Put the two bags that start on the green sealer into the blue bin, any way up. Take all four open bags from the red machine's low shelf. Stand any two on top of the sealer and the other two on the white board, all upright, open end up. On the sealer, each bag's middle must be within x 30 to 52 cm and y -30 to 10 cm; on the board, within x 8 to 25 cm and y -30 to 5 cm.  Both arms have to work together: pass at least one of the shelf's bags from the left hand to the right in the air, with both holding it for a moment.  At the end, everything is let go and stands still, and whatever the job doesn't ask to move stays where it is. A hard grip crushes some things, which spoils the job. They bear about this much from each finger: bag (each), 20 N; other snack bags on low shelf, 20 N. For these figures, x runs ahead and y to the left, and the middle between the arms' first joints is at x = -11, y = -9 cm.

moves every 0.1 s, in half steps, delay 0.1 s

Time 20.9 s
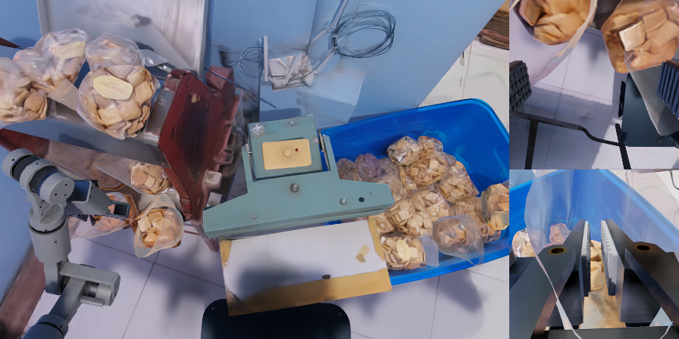C569 R706756330504549587598515487008e647699214 L414707300500600499600500497082e408686264

R497558484e497498517
R494570477e498498519
R492564477e498498519
R495542485e500498513
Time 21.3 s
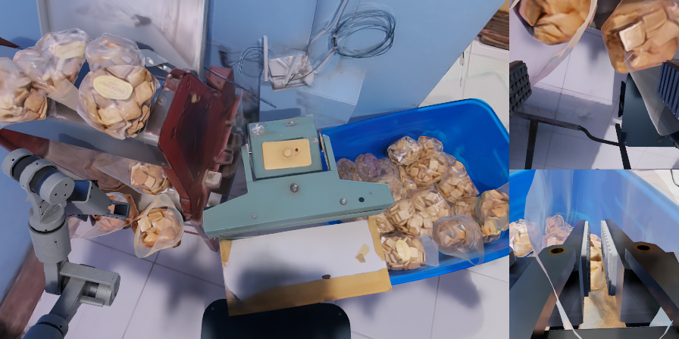C569 R705768327504547588598515487008e646699217 L414707300500600499600500497082e408686264

R497518493e501498506
R499506498
R497504499
R497504497
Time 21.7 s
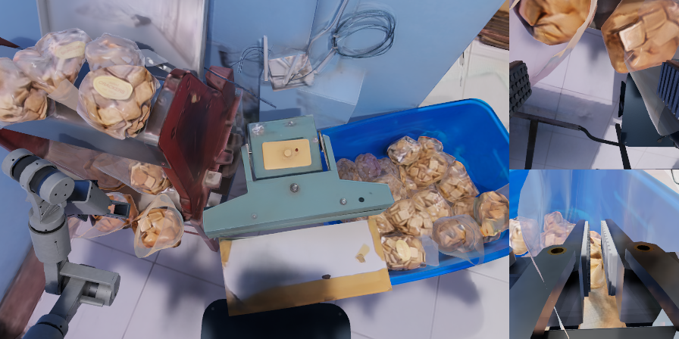C569 R705769326504547588598516487008e646698218 L414707300500600499600500497082e408686264

R497504497
R497504497
R499506498
R499506498
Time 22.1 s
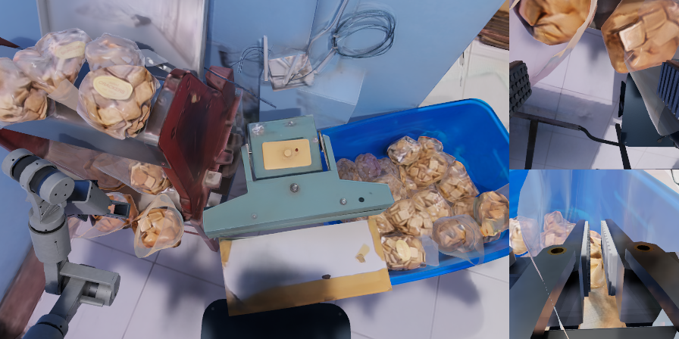C569 R705769326504547588598516487008e646698218 L414707300500600499600500497082e408686264

R497504499
R497504497
R498504496
R498504496
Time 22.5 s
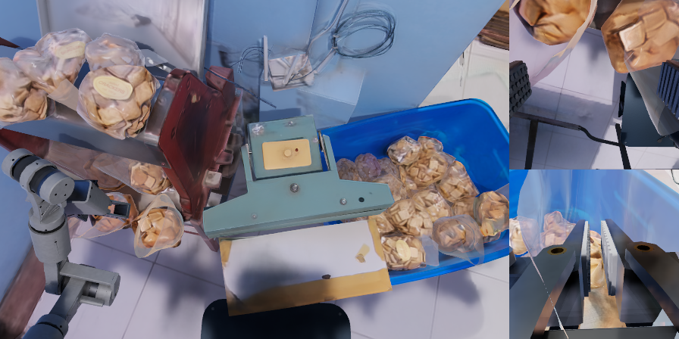C569 R705769326504547588598516487008e646698218 L414707300500600499600500497082e408686264

R498504496
R499504498
R498504496498500501540
R498504496500500500540
R499494487500500500540
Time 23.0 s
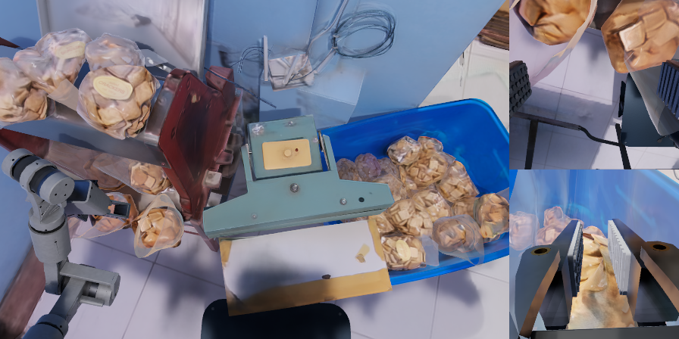C569 R704771325504549587598515487038e646699216 L414707300500600499600500497082e408686264

R499488478500500500527e504504456
R499488474499498498515e507504453
R496490473497498499507
R500486476
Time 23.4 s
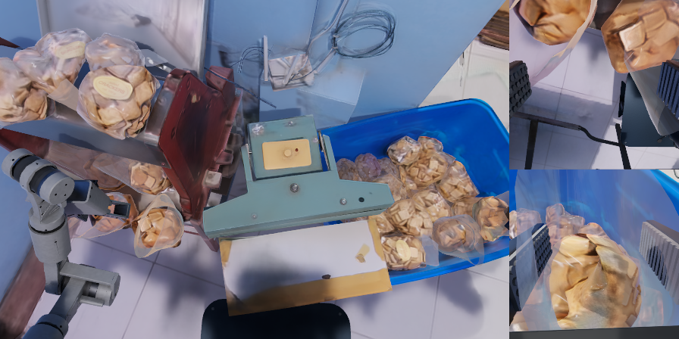C569 R704769321504549587598515487063e646699211 L414707300500600499600500497082e408686264

R499486474
R500488476
R500488476
R500486476
